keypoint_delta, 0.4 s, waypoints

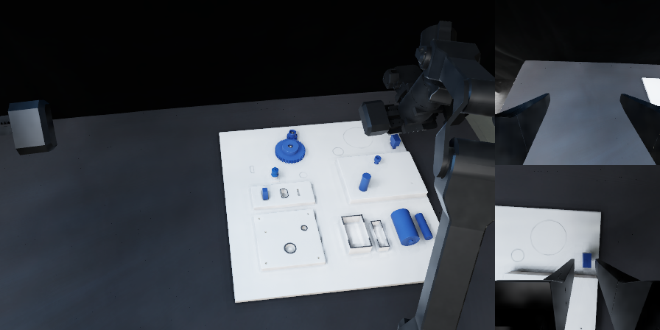R 295 641 633, -5 94 34, 99 -1 16, 26. L -341 426 424, -12 65 75, 99 0 16, 86. Camera 701, -1 76 65, 100 1 0

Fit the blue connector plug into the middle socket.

R505500501503500501494500500 L500500500500500500500500500
